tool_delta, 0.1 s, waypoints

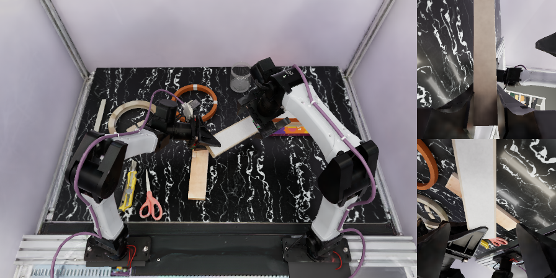R 115 745 511, -9 96 28, 51 29 -81, 86. L 9 819 483, 94 33 11, 34 -93 -11, 22. Camera 949, -1 85 52, 100 2 0

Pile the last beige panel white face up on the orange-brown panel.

R500501499500499499501 L500522497491498507478
